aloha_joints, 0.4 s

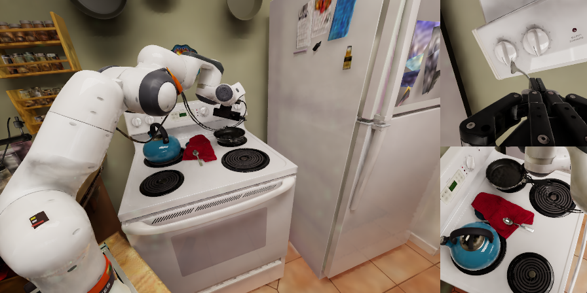R joints 3 39 16 -72 94 166 -94, 891 216 250, 80 53 -28, -46 84 27, 3. Camera 39 -435 462, 67 60 -43, 64 -77 -9
[0.044, 0.675, 0.288, -1.255, 1.642, 2.896, -1.640, 0.03]

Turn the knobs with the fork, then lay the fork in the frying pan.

[0.084, 0.727, 0.275, -1.183, 1.592, 2.936, -1.579, 0.00]
